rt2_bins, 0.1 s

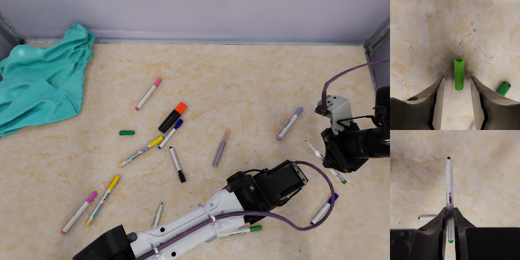R 334 -329 104, 22 33 -92, 59 -79 -14, 9. L 250 -155 16, 18 -32 -93, -87 -50 1, 33. Camera 163 -17 747, 36 1 -93, 1 -100 -1

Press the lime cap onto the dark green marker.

0 128 128 128 128 128 128 255 128 128 126 128 128 127 157
